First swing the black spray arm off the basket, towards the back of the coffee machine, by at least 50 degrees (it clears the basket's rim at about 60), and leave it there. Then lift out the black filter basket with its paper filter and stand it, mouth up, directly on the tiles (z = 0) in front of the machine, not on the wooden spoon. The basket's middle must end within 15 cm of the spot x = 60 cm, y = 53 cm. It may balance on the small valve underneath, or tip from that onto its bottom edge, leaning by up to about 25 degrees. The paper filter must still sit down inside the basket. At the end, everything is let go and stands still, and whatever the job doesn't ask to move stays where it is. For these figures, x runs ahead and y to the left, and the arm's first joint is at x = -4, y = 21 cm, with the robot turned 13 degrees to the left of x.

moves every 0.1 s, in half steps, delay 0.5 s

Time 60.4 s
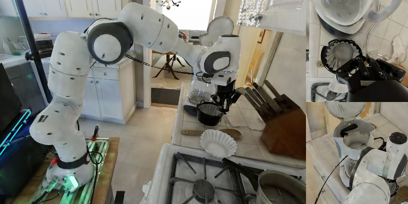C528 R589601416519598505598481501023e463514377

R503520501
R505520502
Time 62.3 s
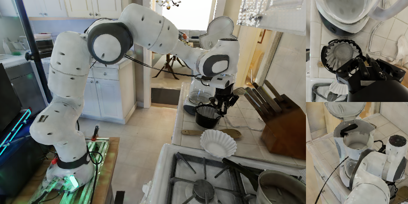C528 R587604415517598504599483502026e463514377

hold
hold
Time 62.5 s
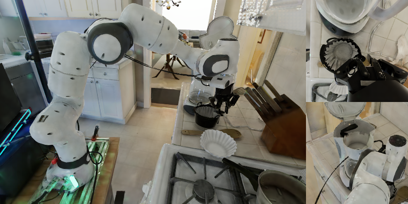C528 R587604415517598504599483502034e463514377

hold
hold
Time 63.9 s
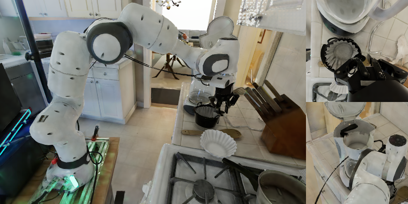C528 R587603415517598504599483502034e462514377

R506408490
R509448495
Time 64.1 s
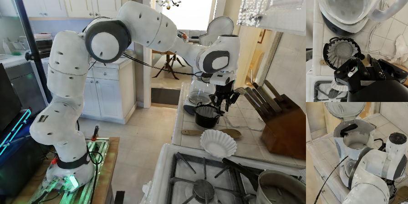C528 R587600415517598503599483502034e461513377

R510486502
R511506503
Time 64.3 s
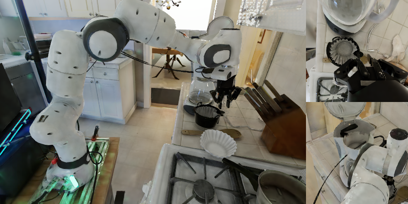C528 R587593414517599503599483501034e460512377

R513510502
R514508504
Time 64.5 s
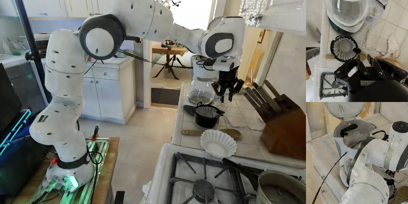C528 R586583413517598503598483501034e458511377

R514506504
R513502502
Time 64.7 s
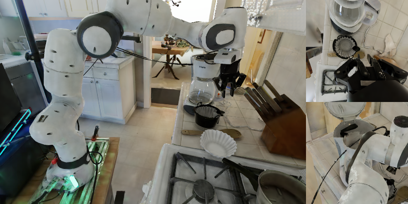C528 R586578412518598503598482501034e457511377

R510500502
R505498502
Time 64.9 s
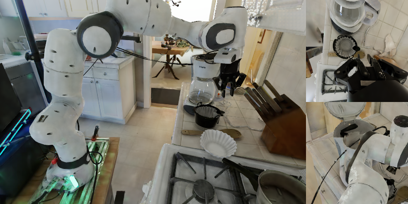C528 R586578412517598503598483502034e457511377

hold
hold
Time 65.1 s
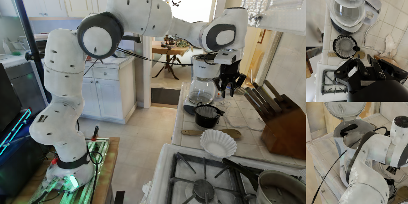C528 R586579412517598503599483502034e458511377

hold
hold
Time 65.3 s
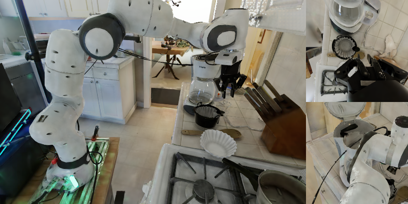C528 R587580412517598504599483502034e459512377

hold
hold
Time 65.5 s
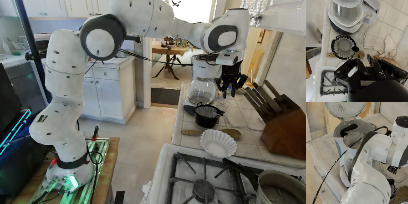C528 R588580412517598504599483502034e459512377

hold
hold
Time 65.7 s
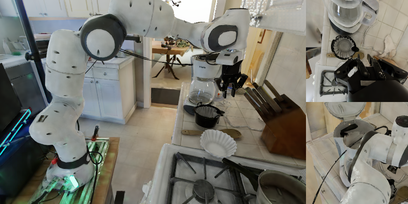C528 R588579413517598504598483502034e459512377

hold
hold
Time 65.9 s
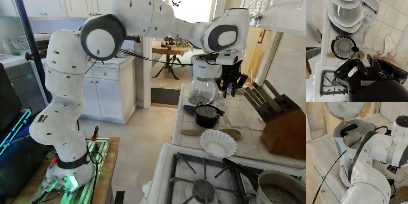C528 R588579413517598504598483502034e459512377

hold
hold
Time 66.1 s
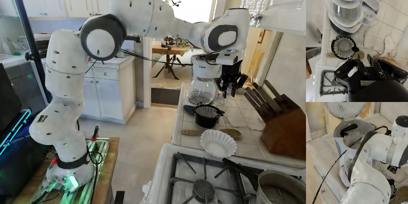C528 R588579413517598504599483502034e459512377

hold
hold
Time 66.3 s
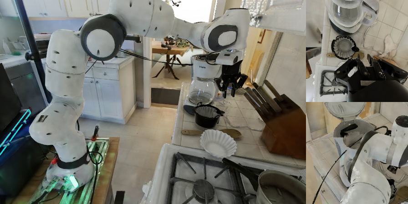C528 R588579413517598504599483502034e459512377

hold
hold
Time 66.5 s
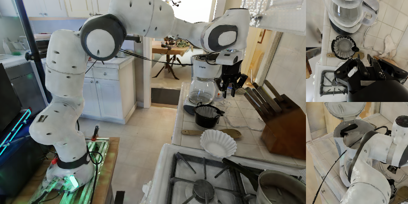C528 R588579413517598504599483502034e459512377

done
